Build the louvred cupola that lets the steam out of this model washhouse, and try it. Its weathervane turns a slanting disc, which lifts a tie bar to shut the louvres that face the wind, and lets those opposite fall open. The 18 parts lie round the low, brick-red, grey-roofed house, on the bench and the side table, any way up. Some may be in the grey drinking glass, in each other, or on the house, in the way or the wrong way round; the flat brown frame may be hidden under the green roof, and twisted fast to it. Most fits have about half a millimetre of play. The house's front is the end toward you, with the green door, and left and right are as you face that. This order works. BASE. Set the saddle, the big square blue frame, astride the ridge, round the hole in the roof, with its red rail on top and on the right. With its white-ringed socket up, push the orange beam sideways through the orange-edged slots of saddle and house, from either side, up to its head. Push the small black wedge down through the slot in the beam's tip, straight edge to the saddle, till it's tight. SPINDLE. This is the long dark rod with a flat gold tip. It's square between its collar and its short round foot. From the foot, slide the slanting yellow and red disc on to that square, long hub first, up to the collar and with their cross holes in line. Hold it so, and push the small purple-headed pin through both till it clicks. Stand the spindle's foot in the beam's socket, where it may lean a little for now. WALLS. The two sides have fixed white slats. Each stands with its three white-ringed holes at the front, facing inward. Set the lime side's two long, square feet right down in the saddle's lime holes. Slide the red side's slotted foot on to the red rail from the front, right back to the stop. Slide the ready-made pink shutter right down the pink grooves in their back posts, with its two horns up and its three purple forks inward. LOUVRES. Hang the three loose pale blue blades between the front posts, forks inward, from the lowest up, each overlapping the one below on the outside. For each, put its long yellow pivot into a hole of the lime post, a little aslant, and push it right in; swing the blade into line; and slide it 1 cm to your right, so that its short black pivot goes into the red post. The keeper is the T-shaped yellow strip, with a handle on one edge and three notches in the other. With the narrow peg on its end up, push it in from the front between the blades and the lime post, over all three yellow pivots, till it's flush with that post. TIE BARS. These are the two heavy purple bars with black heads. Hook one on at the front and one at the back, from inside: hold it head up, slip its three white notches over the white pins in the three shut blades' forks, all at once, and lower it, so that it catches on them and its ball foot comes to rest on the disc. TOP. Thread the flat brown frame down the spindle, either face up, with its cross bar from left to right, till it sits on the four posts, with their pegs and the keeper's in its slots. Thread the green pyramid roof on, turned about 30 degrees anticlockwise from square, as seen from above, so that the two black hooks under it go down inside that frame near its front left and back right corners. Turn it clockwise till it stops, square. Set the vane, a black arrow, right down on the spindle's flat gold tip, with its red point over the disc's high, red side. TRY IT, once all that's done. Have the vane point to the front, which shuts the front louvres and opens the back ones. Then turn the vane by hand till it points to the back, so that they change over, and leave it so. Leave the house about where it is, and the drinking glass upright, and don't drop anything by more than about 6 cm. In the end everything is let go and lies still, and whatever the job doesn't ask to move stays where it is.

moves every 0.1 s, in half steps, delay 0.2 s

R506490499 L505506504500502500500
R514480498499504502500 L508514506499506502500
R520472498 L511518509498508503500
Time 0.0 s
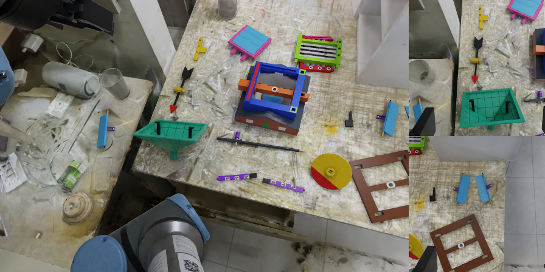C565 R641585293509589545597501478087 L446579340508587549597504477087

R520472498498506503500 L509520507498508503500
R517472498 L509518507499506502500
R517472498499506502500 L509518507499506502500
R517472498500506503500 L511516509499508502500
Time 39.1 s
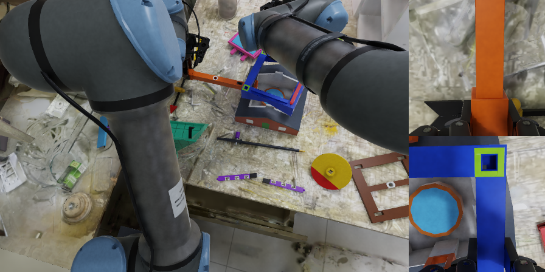C565 R550682396501600499547500588023 L465702404500600501469500405029

R492502504500492500490
R492500504500492500490
R493502502500492500490
R493502502500492500490
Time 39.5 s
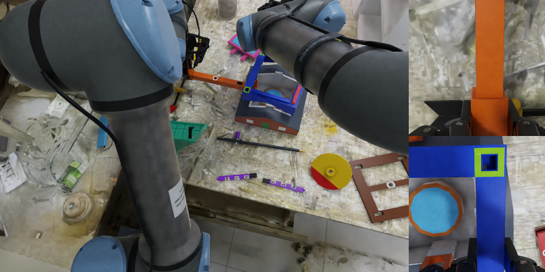C565 R549682396501600500542500591023 L465702404500600501469500405029

R493502502499492502490
R493502502499492502490
R493502502499492502490
R494502501500492500490
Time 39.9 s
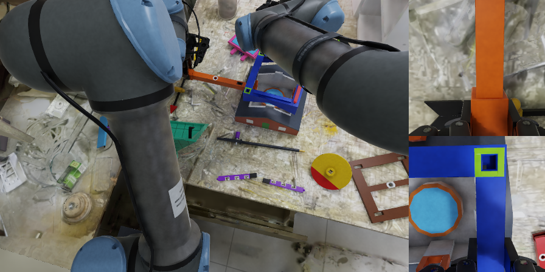C565 R548682397500600499537500593023 L465702404500600501469500405029

R493502502500492500490
R493502502500492500490
R496502502
hold
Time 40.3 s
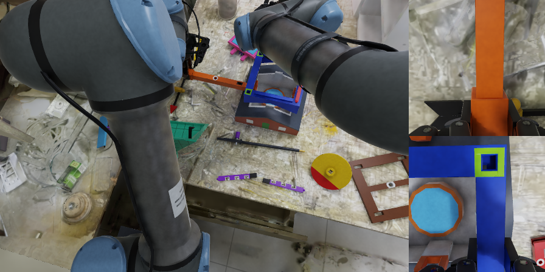C565 R547682397500600499532500595023 L465702404500600501469500405029

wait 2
R497502500
R498504499
R498506499497500500490
R498506499
R500506500
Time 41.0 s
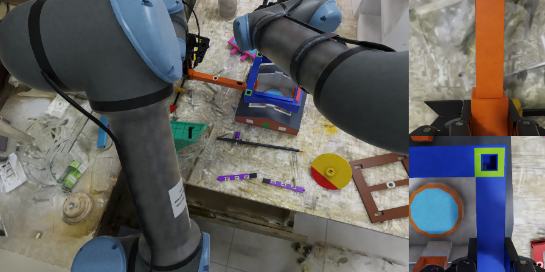C565 R547683397500600499531501595023 L465702404500600501469500405029

R500506500
R500506500497500500490
R500506500
R500506500
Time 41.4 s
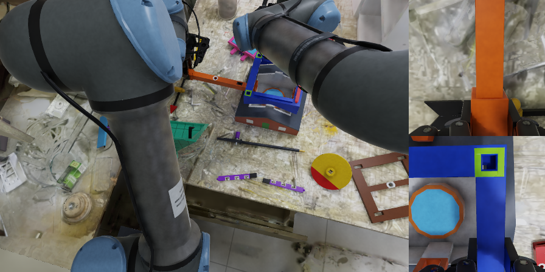C565 R547684397500600498531502595023 L465702404500600501469500405029

R501506498497500500490
R501506498
R501506498
R502506501497502500490
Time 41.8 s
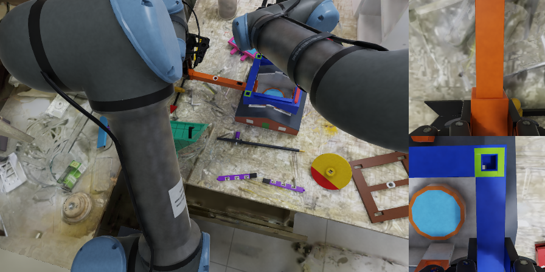C565 R546685397500600496531504595023 L465702404500600501469500405029

R502504501
R503504500
R503504500
R503506500
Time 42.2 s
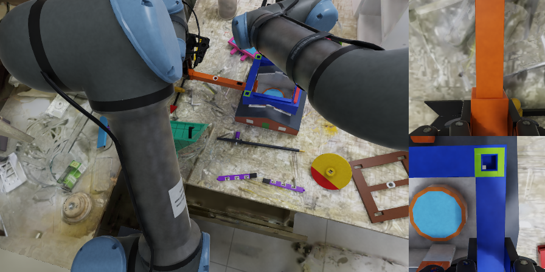C565 R546686397500600495532505595023 L465702404500600501469500405029

R503508500
R503506500
R504508498
R504508498
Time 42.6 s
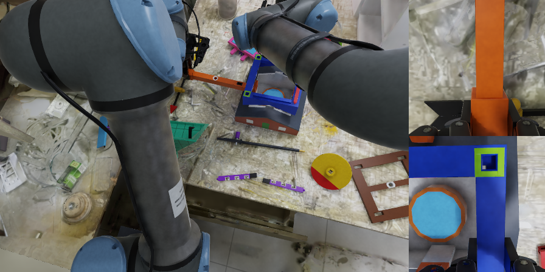C565 R546687397500600495532505595023 L465702404500600501469500405029

R504508498
R501506498
R501506498
R501508498
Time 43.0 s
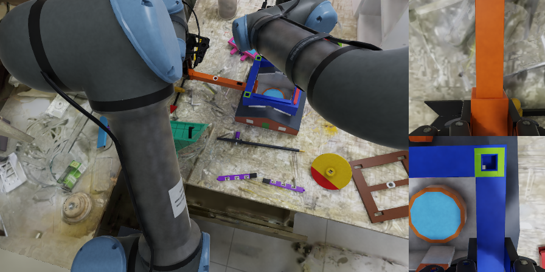C565 R546687397500600495532505595023 L465702404500600501469500405029

R501508498
R501508498
R501508498
R501508498
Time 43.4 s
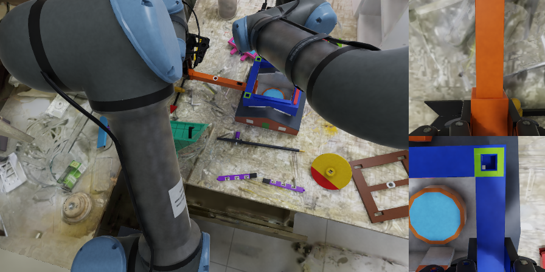C565 R546688397500600495532505595023 L465702404500600501469500405029

R501508498
R501508498
R501508498
R501508498
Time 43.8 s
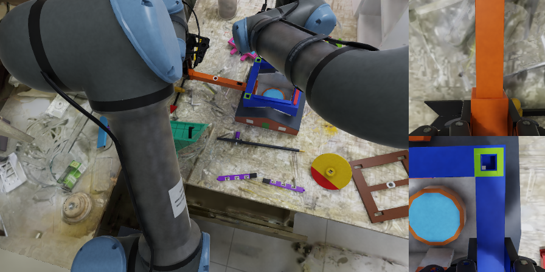C565 R546689397500600495532505595023 L465702404500600501469500405029

R501508498
R501508498
R501508498
R502508497
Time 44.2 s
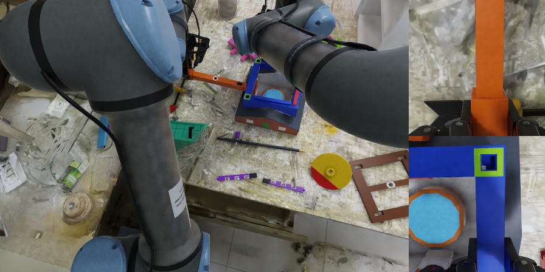C565 R546690397500600495532505595023 L465702404500600501469500405029

R502510497
R502510497
R502512497
R500500500
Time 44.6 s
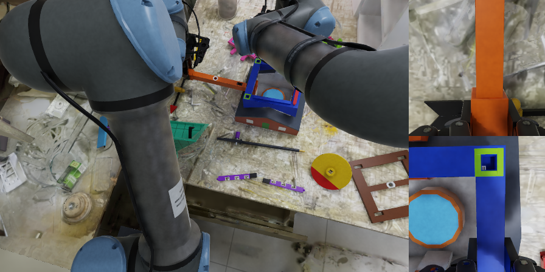C565 R546691397500600495532504595023 L465702404500600501469500405029

R500500500
hold
hold
hold
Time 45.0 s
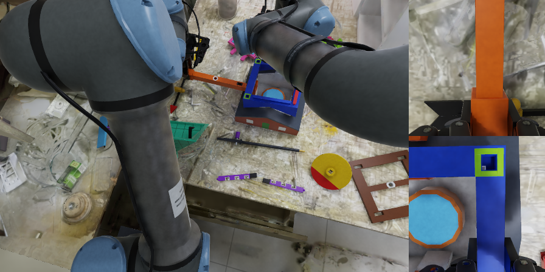C565 R546691397500600495532505595023 L465702404500600501469500405029

R501500498503500502490
R501498498505500504490
R502496497506500505490
R502494497506500505490
R504494495506500505490
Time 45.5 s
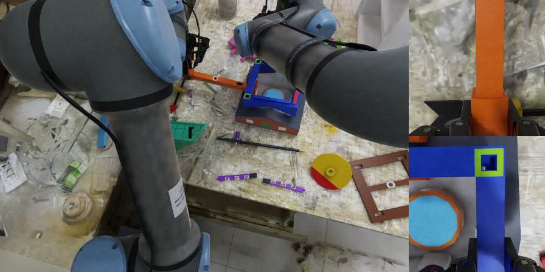C565 R546691397498600497532503595023 L465702404500600501469500405029

R504496498
R503498500
R503502500
hold
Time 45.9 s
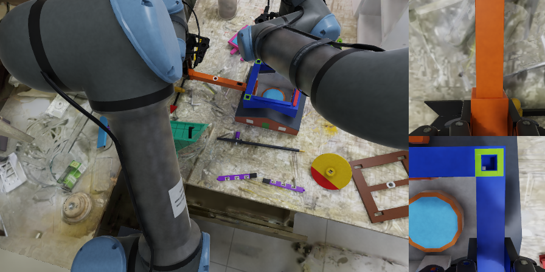C565 R546691397496600500532502595023 L465702404500600501469500405029

R503504500
R503506500
R503508500
R503506500
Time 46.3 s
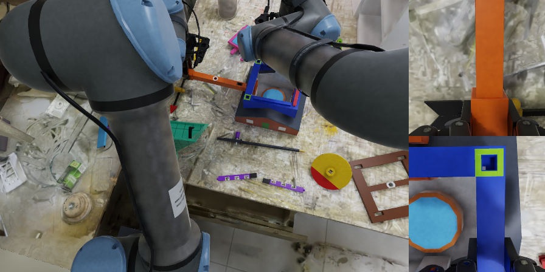C565 R546691397496600500532501595023 L465702404500600501469500405029

R503506500
R503508500
R503508500
R501510498
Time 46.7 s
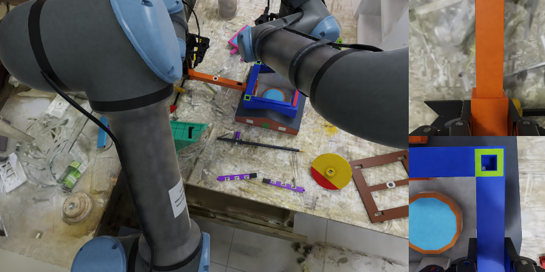C565 R546692397496600500532501595023 L465702404500600501469500405029

R502508497
R502510497
R501510496
R501512496
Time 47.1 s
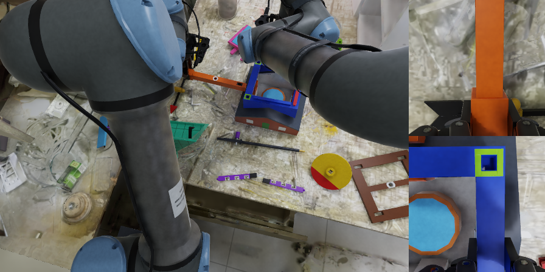C565 R546693397496600501532501595023 L465702404500600501469500405029

R500500500
hold
hold
hold
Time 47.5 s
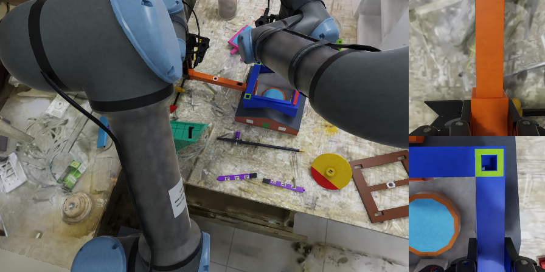C565 R546693397496600500532501595023 L465702404500600501469500405029

hold
R500500500504500501490
R500498500506500502490
R501496498509500502490
R501494498506500502490
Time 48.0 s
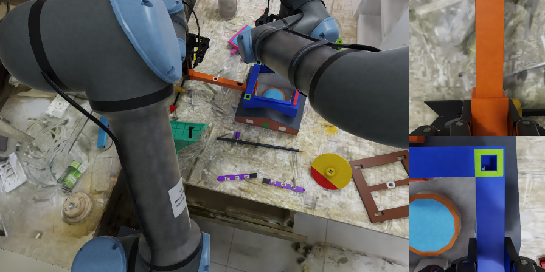C565 R546693397495600502532500595023 L465702404500600501469500405029

R501492498506500502490
R500490500506500502490
R501490498506500502490
R500496500
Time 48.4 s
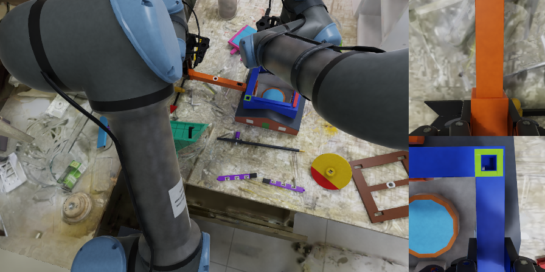C565 R546693397494600505532497595023 L465702404500600501469500405029

R502500501
R502502501
R502504501
R500504500
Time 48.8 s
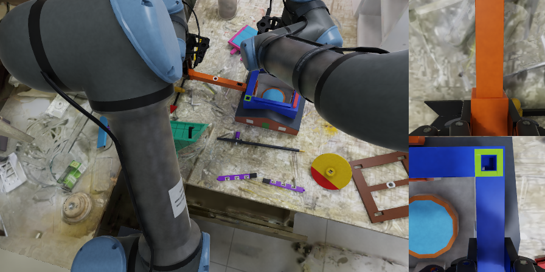C565 R546692397494600507532495595023 L465702404500600501469500405029

R500506500
R501506498
R501508498
R501506498
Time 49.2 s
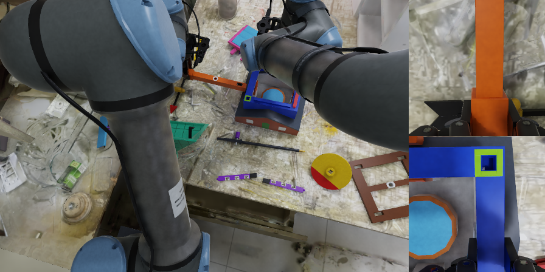C565 R546693397494600507532495595023 L465702404500600501469500405029

R502506501
R502506501
R502506501
R502504501
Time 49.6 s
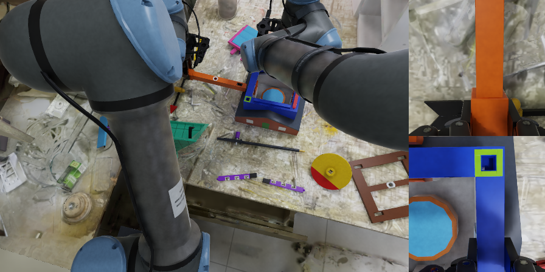C565 R546694397494600507532496595023 L465702404500600501469500405029

R502506501
R502508501
R502508501
R500500500
R500500500
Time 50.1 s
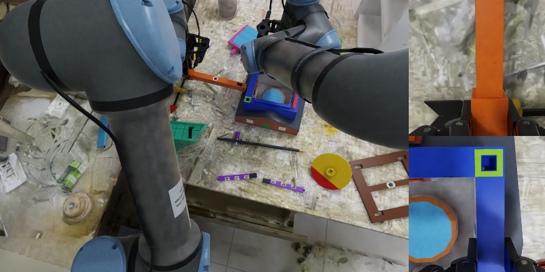C565 R546695397494600507532496595023 L465702404500600501469500405029

hold
hold
R500500500500500500514
R500498500500500500513
R500498500500500500513
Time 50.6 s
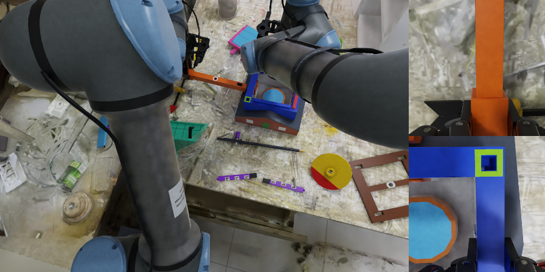C565 R546695397494600507532496595023 L465702404500600501469500405029

R500500500500500500508
hold
hold
L503500500498500499490
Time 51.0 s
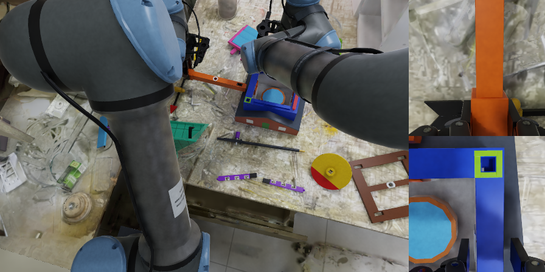C565 R546695397494600507532496595036 L465702404500600500469500405029

L504500498497500495490
L507500498496500492490
L504500498498500493490
L504500498
L503500500500500497490
L504500498
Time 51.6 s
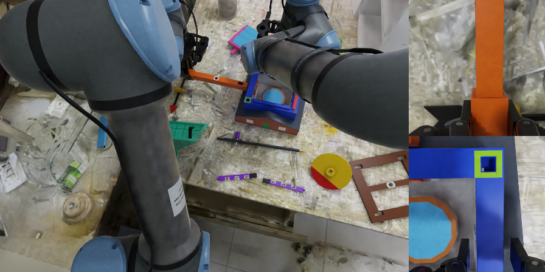C565 R546695397494600507532496595036 L466702404504600499469500405029

L505500497498500496490
L505500497
L507498498498500496490
L504498501
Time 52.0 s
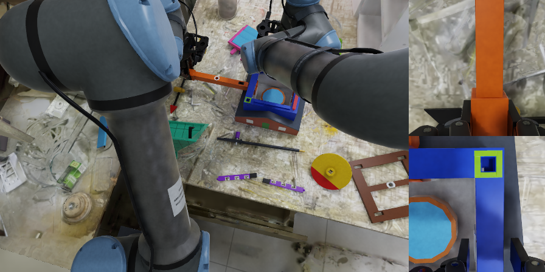C565 R546695397494600507532496595036 L466702404506600498469500405029

hold
hold
hold
L504498498
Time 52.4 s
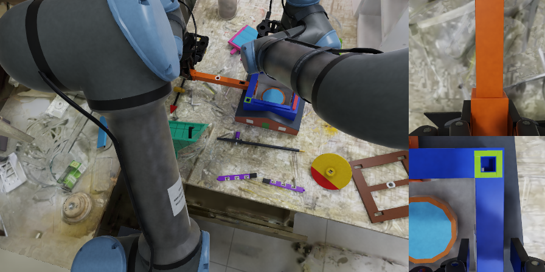C565 R546695397494600507532496595036 L467702404507600498469500405029

L508498496503502500490
L515498494
L517498495
L517498495
L515498494
L515498494
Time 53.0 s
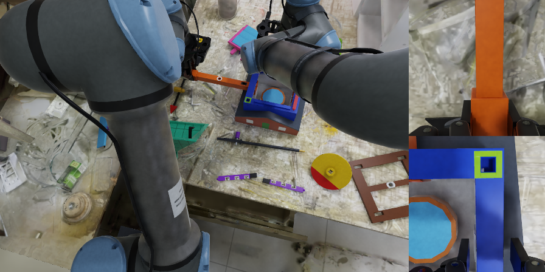C565 R546695397494600507532496595036 L469702403507600499468501405029

L514498496
L512498497
L511498496
L511498496
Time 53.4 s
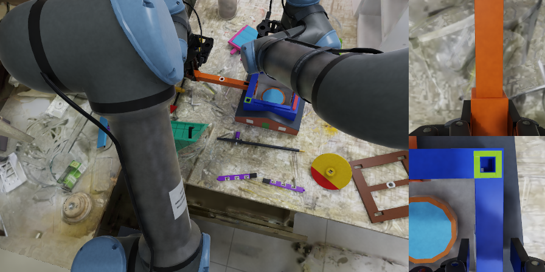C565 R546695397494600507532496595036 L471702402507600499468501405029

L510498497
L510498497
L507498498
L508498496
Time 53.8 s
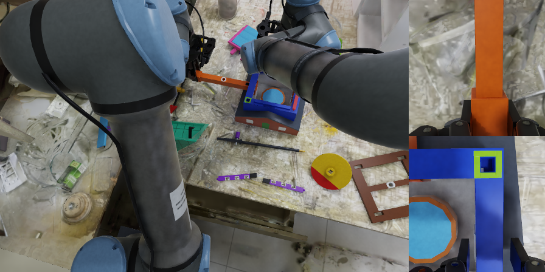C565 R546695397494600507532496595036 L473702402507600499468501405029

L508498496
L510498497
L508498499
L507498498
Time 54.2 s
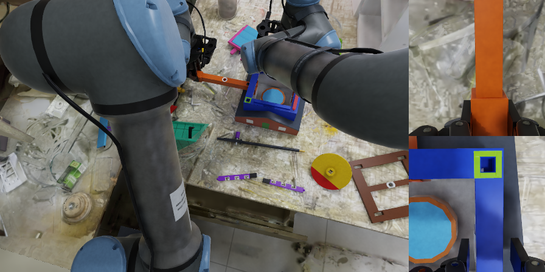C565 R546695397494600507532496595036 L473702401507600499468501405029

L507498498
L508498496
L510498497
L507498498
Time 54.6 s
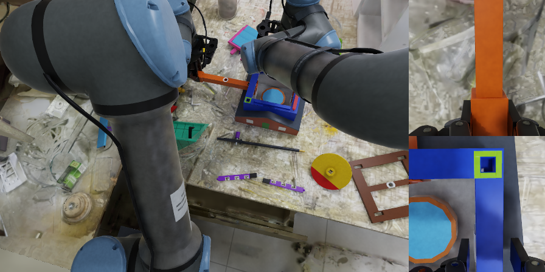C565 R546695397494600507532496595036 L474702401507600499468501405029

L506498499
hold
hold
hold
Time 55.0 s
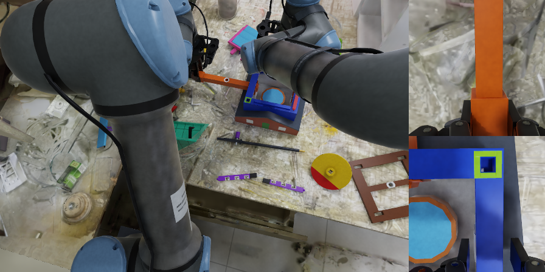C565 R546695397494600507532496595036 L476702401507600499468501405029

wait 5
R501488498 L505500497
R501478498 L509500495
R502468497 L514500496
R505468497 L514500496
R504472498 L514500496
R512478492502506501500 L511500496
R516480487502512504500 L511500496
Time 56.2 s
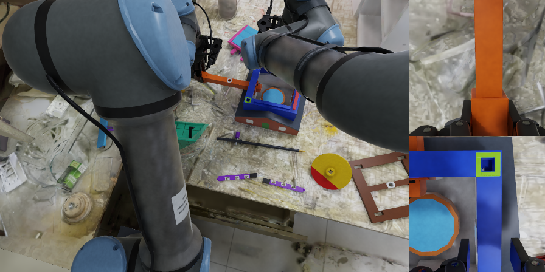C565 R547690396494600507532496595036 L478702400507600499468501405029

R522478482502514504500 L511500496
R514484488500510503500 L508500496
R516490487503510502500 L507502498
R520494485503514502500 L507502498
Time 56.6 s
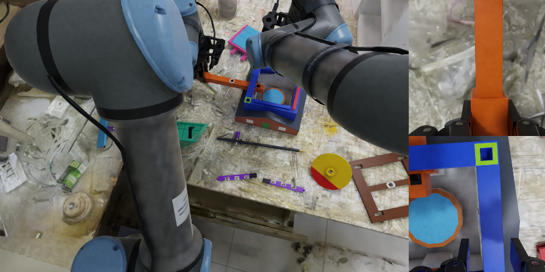C565 R550686394492599508538495592036 L480702399507600499468501405029

R526492480505516504500 L510502497
R526492480502516504500 L508502496
R518494484502512504500 L505502497
R518496484502512504500 L505502497
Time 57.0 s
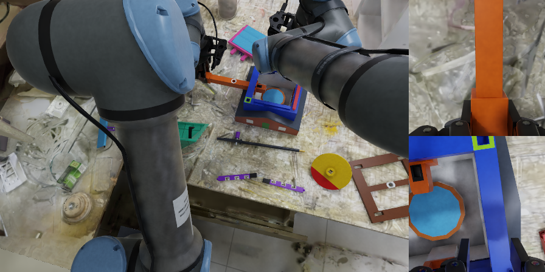C565 R553685391491599511546494588036 L482702399507600499468501405029

R521498483505514504500 L508500496
R527496478505518504500 L510500497
R526496477503518505500 L508500496
R522496482502514504500 L507502498
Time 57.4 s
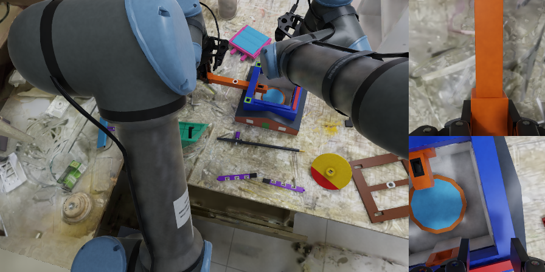C565 R557685388490599514554494584036 L483702398507600499468501405029

R522500482502514504500 L507502498
R522500482503516502500 L508502496
R526500477503518505500 L508502496
R526500480503516505500 L508502496
